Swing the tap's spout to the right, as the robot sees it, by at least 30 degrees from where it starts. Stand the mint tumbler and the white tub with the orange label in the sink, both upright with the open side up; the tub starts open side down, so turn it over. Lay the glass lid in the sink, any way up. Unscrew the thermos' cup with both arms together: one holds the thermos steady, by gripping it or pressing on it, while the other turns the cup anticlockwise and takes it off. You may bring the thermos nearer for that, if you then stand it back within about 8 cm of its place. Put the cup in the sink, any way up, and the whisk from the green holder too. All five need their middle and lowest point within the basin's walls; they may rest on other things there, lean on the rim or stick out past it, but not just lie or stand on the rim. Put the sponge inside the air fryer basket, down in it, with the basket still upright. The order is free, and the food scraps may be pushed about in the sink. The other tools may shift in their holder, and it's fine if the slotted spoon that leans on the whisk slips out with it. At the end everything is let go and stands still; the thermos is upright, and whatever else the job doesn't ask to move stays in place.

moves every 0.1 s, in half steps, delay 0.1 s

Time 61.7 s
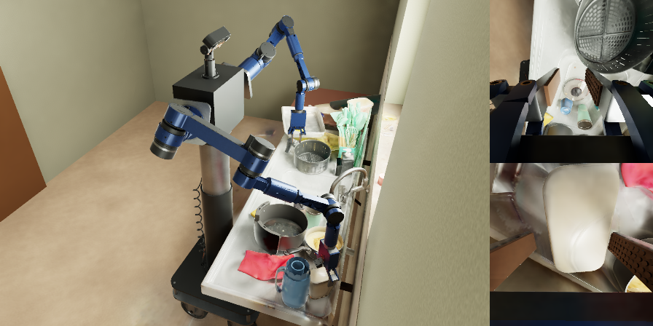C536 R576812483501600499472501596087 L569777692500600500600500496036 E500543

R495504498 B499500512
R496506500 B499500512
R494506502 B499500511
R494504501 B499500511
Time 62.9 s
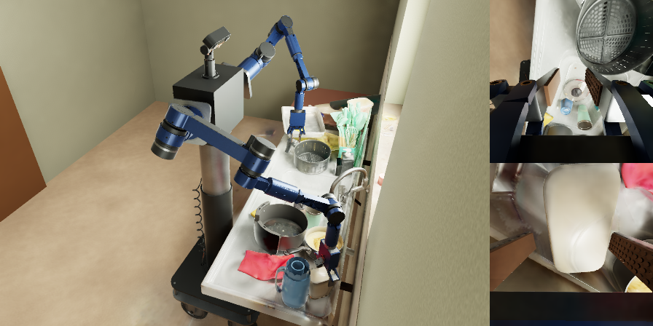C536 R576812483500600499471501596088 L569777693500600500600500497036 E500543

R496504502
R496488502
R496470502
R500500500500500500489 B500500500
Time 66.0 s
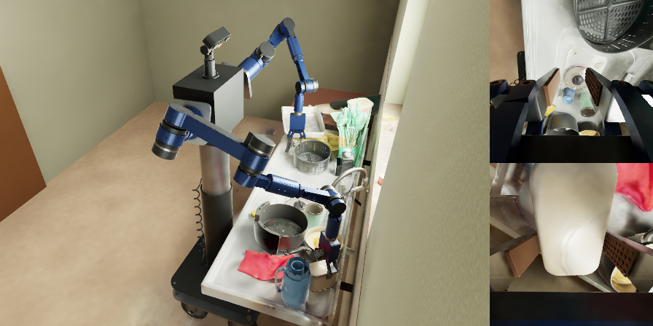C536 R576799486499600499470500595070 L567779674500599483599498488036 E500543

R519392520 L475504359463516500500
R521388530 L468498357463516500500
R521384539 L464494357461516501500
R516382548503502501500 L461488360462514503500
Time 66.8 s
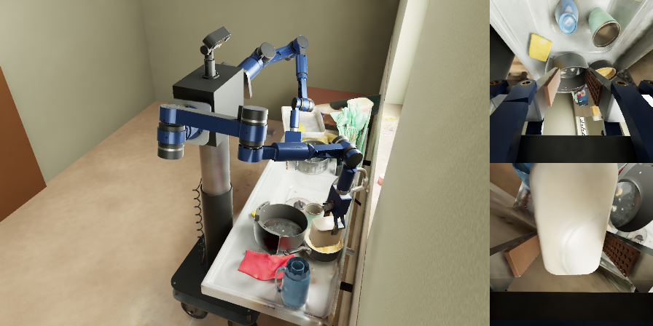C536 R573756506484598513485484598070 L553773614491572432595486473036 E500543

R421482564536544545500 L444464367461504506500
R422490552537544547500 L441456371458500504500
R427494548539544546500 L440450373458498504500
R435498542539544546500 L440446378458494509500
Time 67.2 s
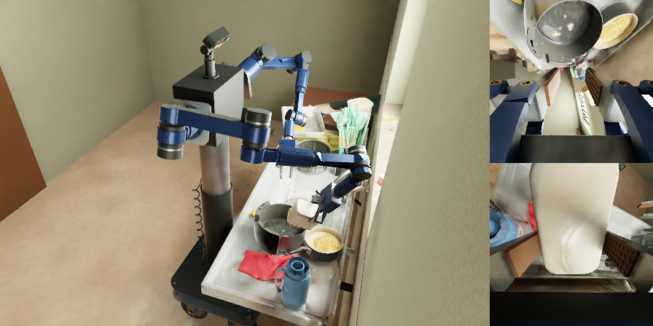C536 R557752518463579548527460587070 L542764586490548413596482479036 E500543

R440498538539544546500 L440438378456492508500
R447500535539544546500 L438432383456488508500
R454502526539544546500 L439426385456486510500
R463504520541546546500 L462458436475492508500
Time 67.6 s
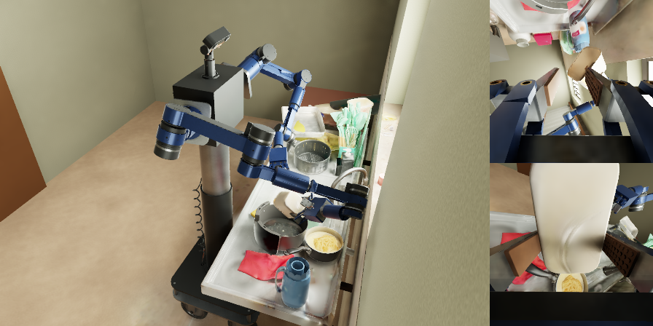C536 R546751525462546580567455558070 L532749560497516401598482494037 E500543

R468504516542544543500 L485490485
R472506512544546542500 L498500501
R476506510545546540500
R478504505544546538500
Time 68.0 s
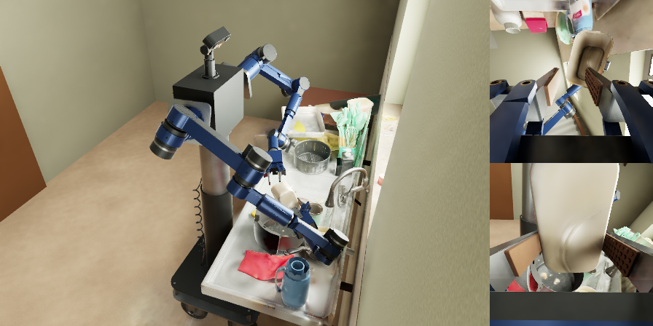C536 R540751529484506599593468517070 L529748558497513401598483495037 E500543

R480504504547548539500
R487504499526528521500
R492506497505506507500
hold
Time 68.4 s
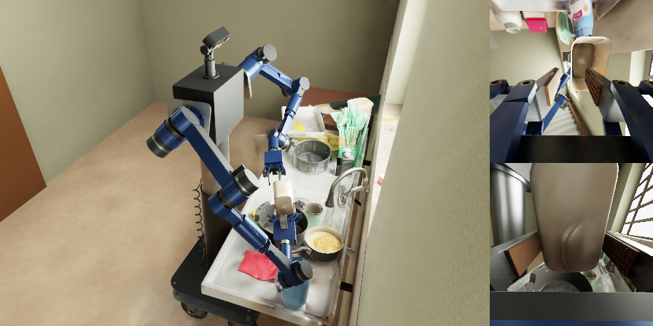C536 R537752529507486599598484491070 L529748558496513401598483494037 E500543

hold
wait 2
L498502479
L496504460501500497500
L492502451
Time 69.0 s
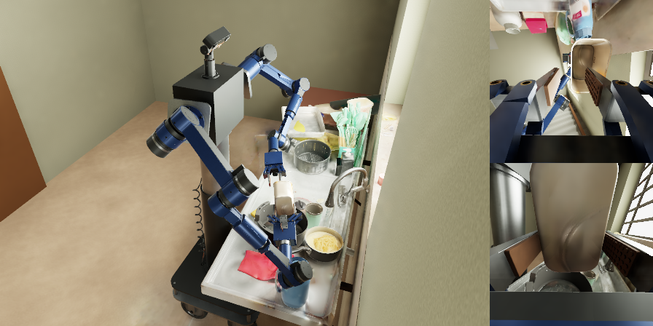C536 R537752529507486599598484491070 L529749554497514401598482495037 E500543

L495502452
L496502454499500498495
L495504457499500498495
L495504458500502500489
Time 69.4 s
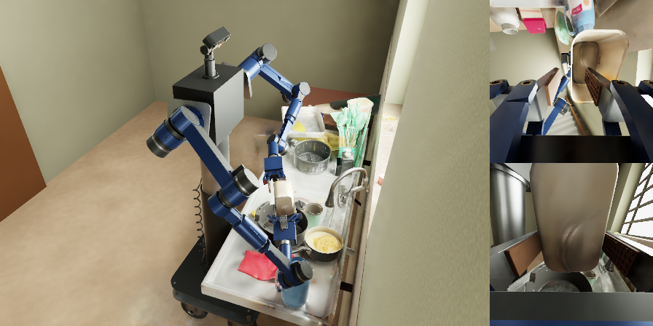C536 R537752529507486599598484491070 L528750545497514401598481495032 E500543

L496504460500502500492
L499502477500500500489
L497498493498500501489
L500500500500500500489
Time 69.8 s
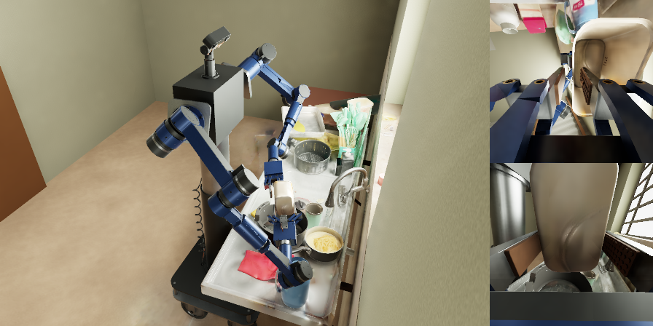C536 R537752529507486599598484491070 L528750540497514401598482494017 E500543

L500500500500500500491
L500500500500500500493
L500500500500500500495
hold
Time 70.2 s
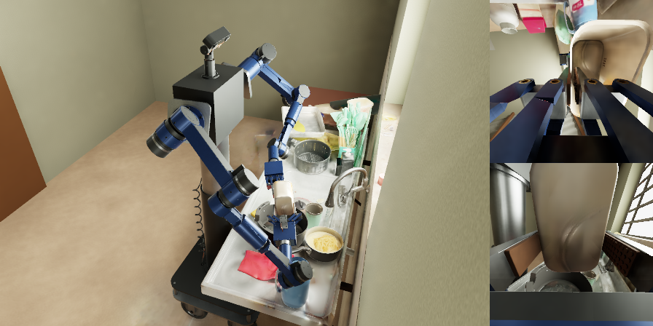C536 R537752529506486599598484491070 L528750540497514401598482494003 E500543

hold
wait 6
R500500500500500500514
R500500500500500500505
hold
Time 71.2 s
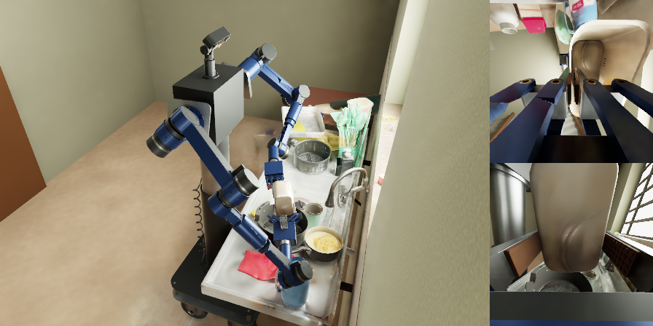C536 R537752529506486599598484491072 L528750540497514401598482494003 E500543

hold
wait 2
R496488476
R490478450
R481470441 L503498532504502498500
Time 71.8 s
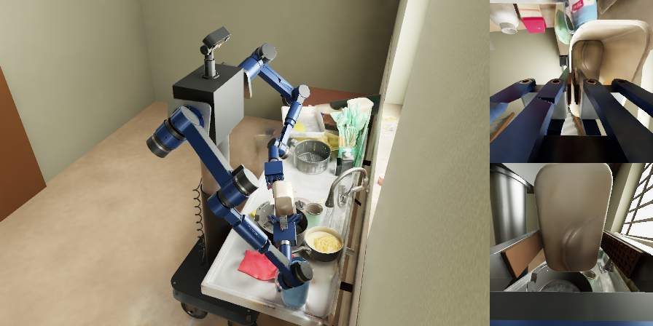C536 R535749523506486599598484491072 L528750541496514401598481494003 E500543

R471464443 L507496562505506496500
R457456449 L530512587523520484500
R448454455 L549526601541534469500
R469474472 L578528608545528468500
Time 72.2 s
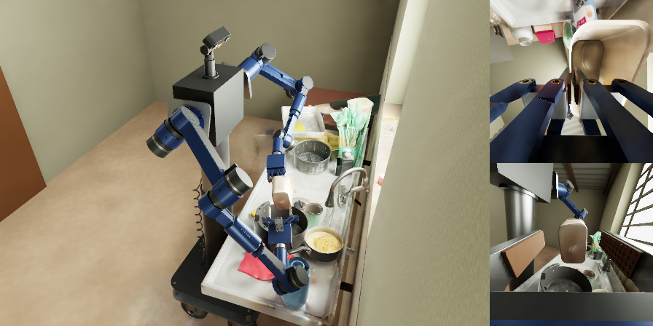C536 R528740514506485599598484492072 L532753557484532407593474475003 E500543

R492494491 L591534612545518472500
L588538610543508478500
L589540608542504480500
L589542608540498481500
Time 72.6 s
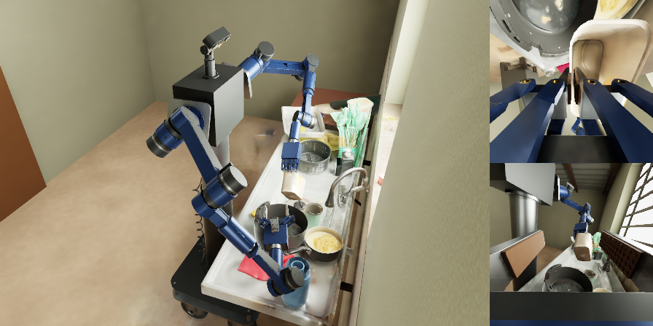C536 R527740513507486599598484491072 L549762581483563425585471456003 E500543

L587544607537496484500
L583544608537494489500
L580544607535490491500
L580544607535488491500
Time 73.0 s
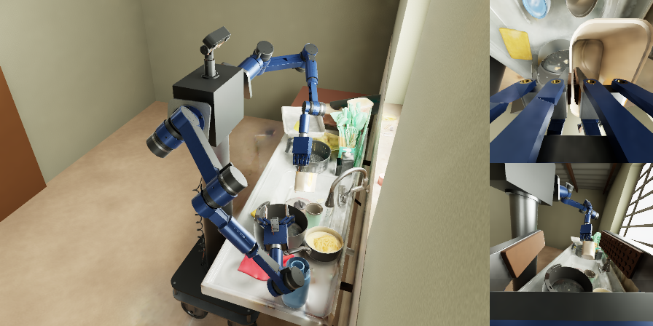C536 R527740513507486599598484491072 L566772605492583445585477452003 E500543

L580544612538488492500
L576540613537486495500
L575538614537484495500
L572538617538484497500
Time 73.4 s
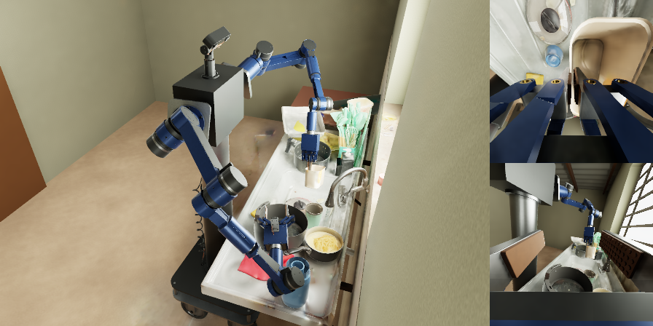C536 R527740513507486599598484491072 L582781630500596471589487456003 E500543

L570536618538482497500
L562552604532484497500
L554570592525488498500
L536594563517492499500
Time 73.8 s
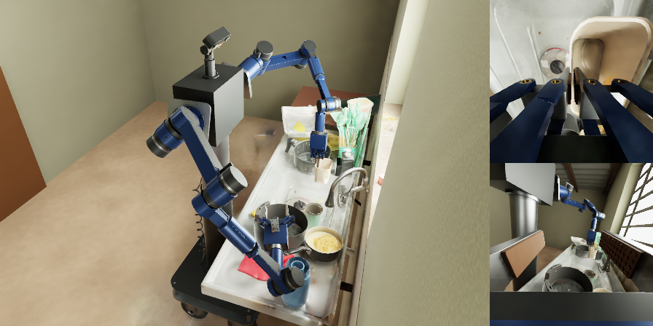C536 R527740513507486599598484491072 L596792652504600495593494464003 E500543

L525608537509496501500
L513610521
L508608514
L501598508
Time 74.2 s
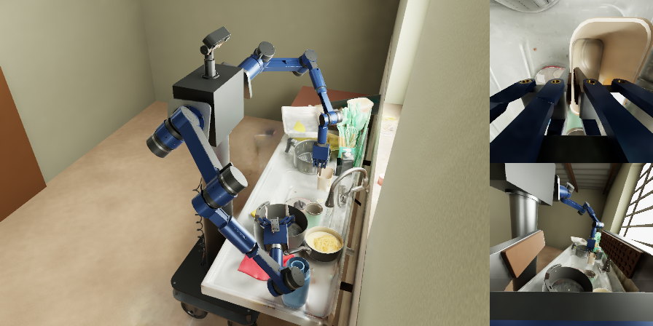C536 R527740513507486599598484491072 L601815658504600499594496466003 E500543

L497588503
L496578502
L496570500
L496550500
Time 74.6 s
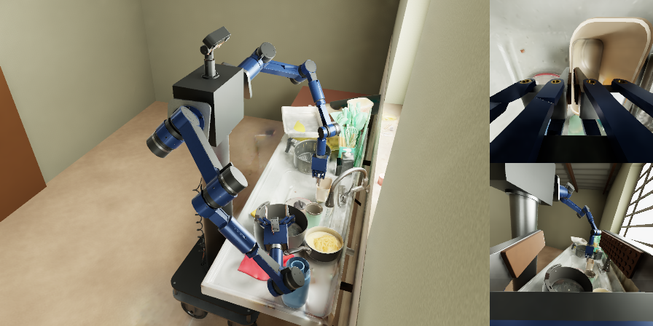C536 R527740513507486599598484491072 L601831659504600499594496466003 E500543

L496534500
L498518501500500500525
L497506499500500500525
L500500500500500500519
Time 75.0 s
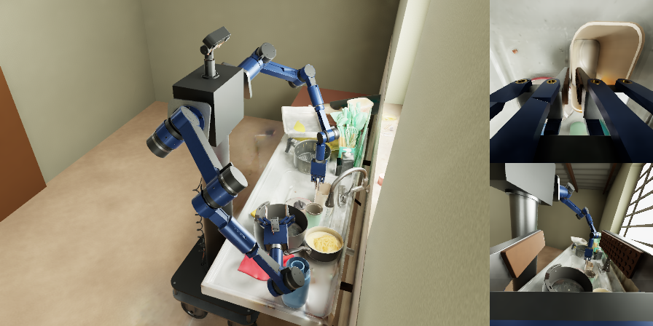C536 R527740513507486599598484491072 L600836659504600499594496466025 E500543

hold
hold
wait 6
L498472501
L498442501
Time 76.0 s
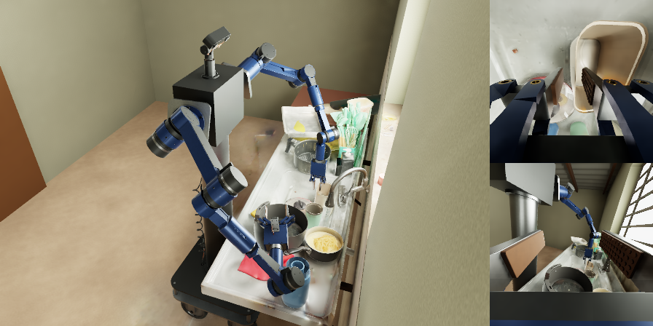C536 R527740513507486599598484491072 L599834659504600499594496466027 E500543

L505414502504500498500
L509398505509500496500
L521384508525500492510
L533376510537500489510
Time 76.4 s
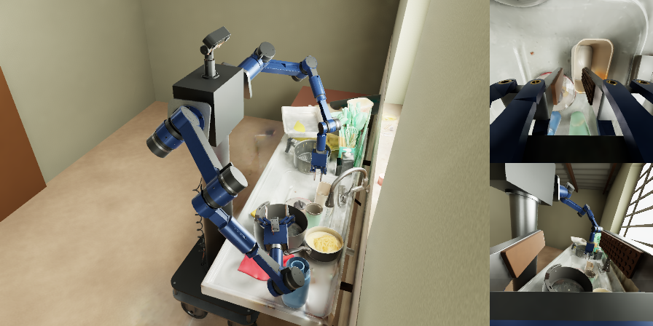C536 R527740513506486599598484491072 L601813662506599510594498467030 E500543

L540374507542502487515
L543378510548500486510
L553386519550500485514
L562396528549502483510
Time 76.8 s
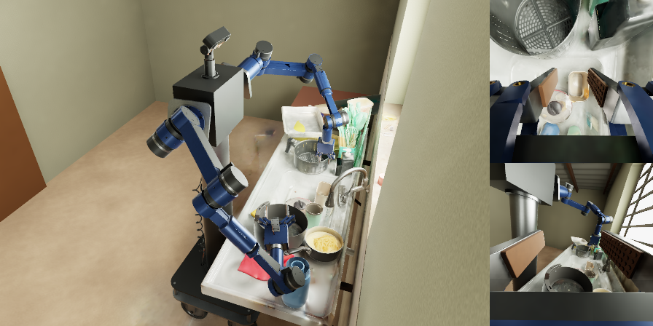C536 R527740513506486599598484491072 L610787666515588545594501466046 E500543

L571412544551500481514
L576424551551500481510
L579432558549500483513
L580440562547500482509
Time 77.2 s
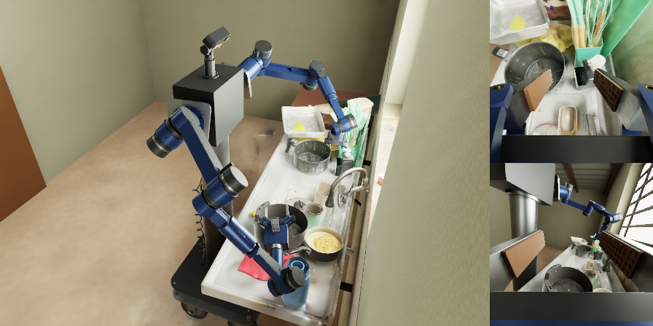C536 R527740513506486599598484491072 L627769678526562574594501466062 E500543

L573462565539500485510
L567480565530500489506
L557502563517500493500
L549522560506500498500
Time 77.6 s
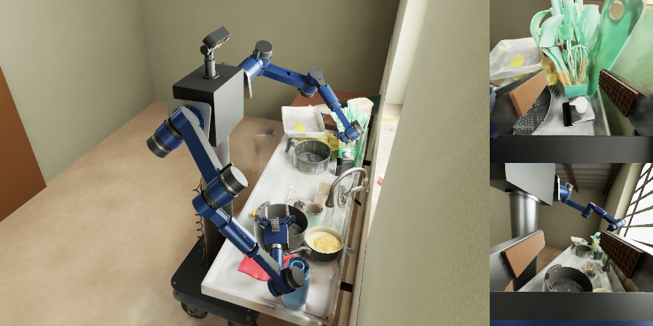C536 R527740513506486599598484491072 L642764692531542586594501466070 E500543

L526516535
L505502511
hold
hold
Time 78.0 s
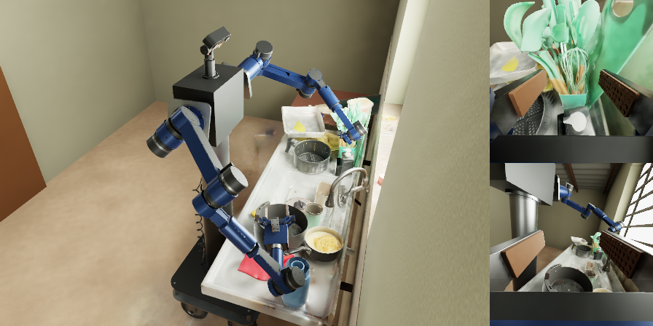C536 R527740513506486599598484491072 L645766697530541586594501466070 E500543

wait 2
L510510519
L521518539
L522520547498500501500
L521520545
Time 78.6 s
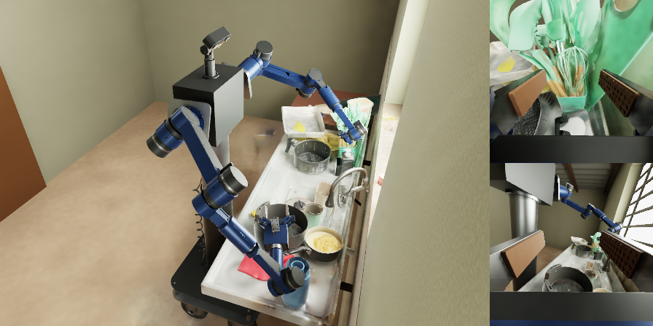C536 R527740513506486599598484491072 L648769702531542585594501466070 E500543

L517520545
L513520542
L513520542
L515520539
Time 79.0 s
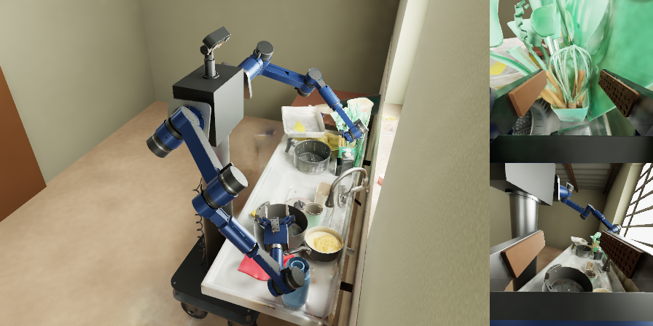C536 R527740513506486599598484491072 L652773711531542585594501465070 E500543

L508510523500498500495
L501502508500498500495
L501500502500500500495
L500500500500500500489
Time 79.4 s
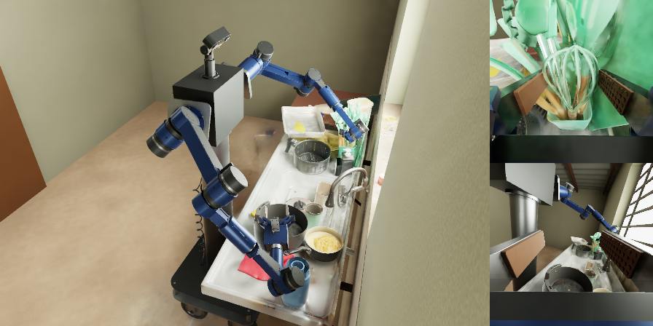C536 R527740513506486599598484491072 L653774714530542586594501466066 E500543

L500500500500500500489
L500500500500500500489
L498500501500500500489
L500500500500500500489
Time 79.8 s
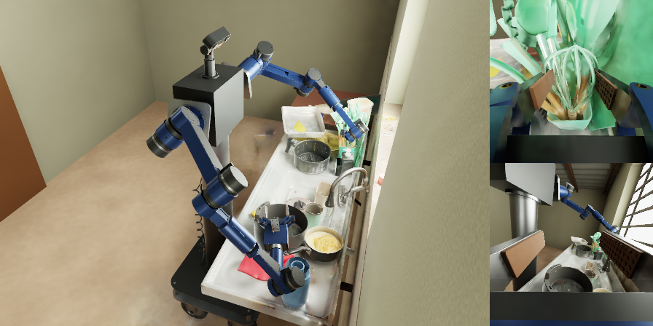C536 R527740513506486599598484491072 L653774714530542586594501466050 E500543

L500500500500500500489
L499500498500500500489
L500500500500500500495
L500500500500500500495
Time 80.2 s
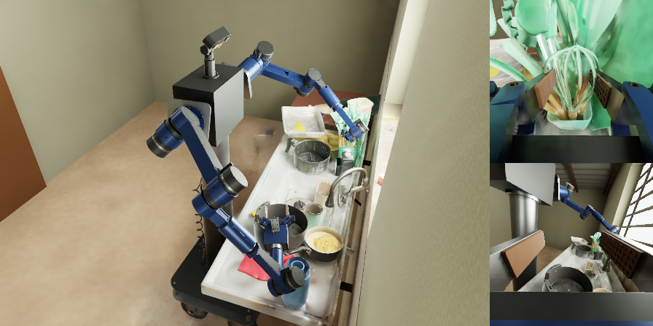C536 R527740513506486599598484491072 L653774714530542586594501466047 E500543

L500500500500500500495
L500500500500500500505
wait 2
L496498484508500499500
L490494467517500495500
L489486459518502492500
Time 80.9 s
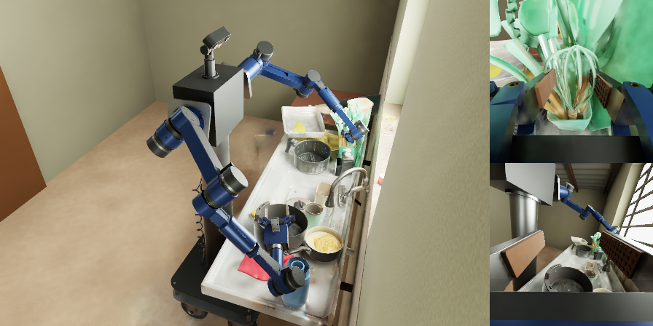C536 R527740513506486599598484491072 L652774711531536588594501467048 E500543

L490476467515502494500
L494452481510500498500
L499428492
L503416497504500498500
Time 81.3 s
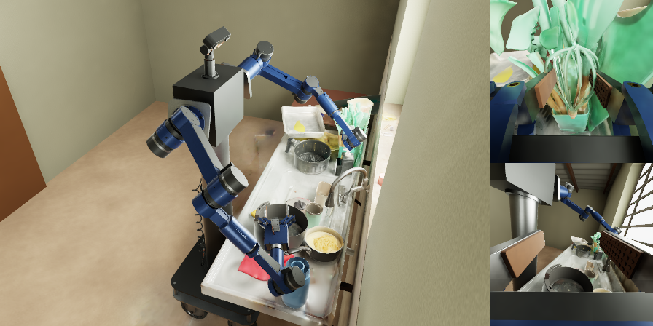C536 R527740513506486599598484491072 L650764707532528591594502467048 E500543

L504414498
L501416497
L501410497501500497500
L497402493499500498500
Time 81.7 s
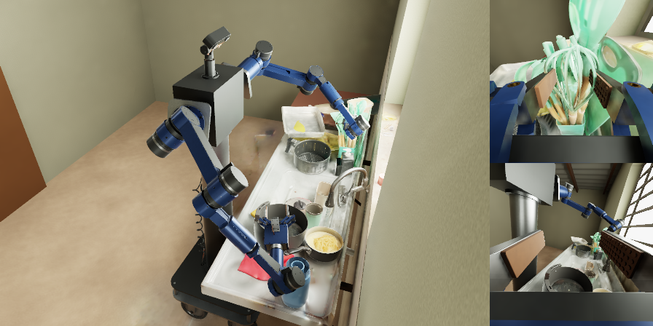C536 R527740513506486599598484491072 L650746706532526591594501467048 E500543

L495396487496500502500
L470420465486498504500
L442444444478498505500
L425482430474496506500
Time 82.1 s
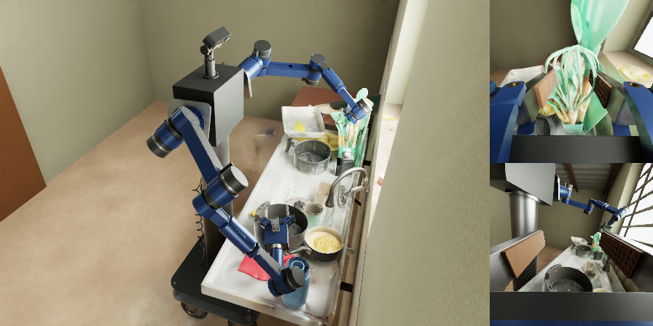C536 R527740513506486599598484491072 L643729699530535589594501467048 E500543

L416512425471492508500
L408542426461486510500
L408560430454480509500
L408572437451476508500
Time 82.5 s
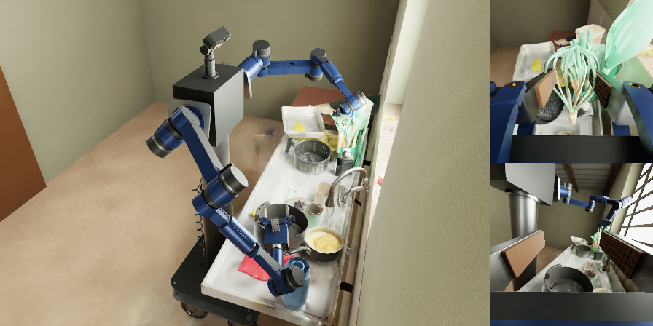C536 R527740513506486599598484491072 L621739682516564575598498480048 E500543

L408578441447476509500
L413582452448476507500
L413588459447474503500
L416596470446472501500
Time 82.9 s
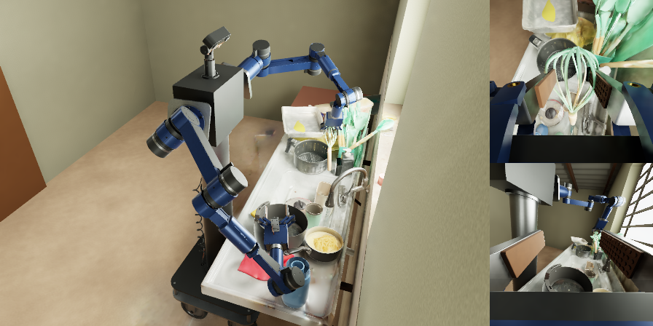C536 R527740513506486599598484491072 L605756671504587549600497497048 E500543

L423596483447472498500
L426602494447472494500
L430604504449470491500
L433606511449470491500
